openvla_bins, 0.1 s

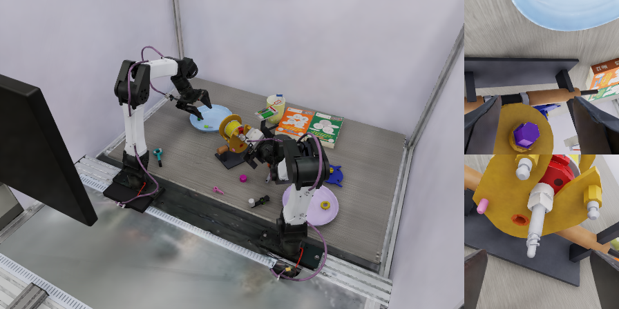R 77 -33 1305, -61 -43 67, 62 -78 6, 86. L -117 -182 1461, 37 62 69, 50 -76 42, 57. Camera 1006, 0 -73 -69

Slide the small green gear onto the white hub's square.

128 128 128 128 128 128 255 123 126 139 119 117 125 167
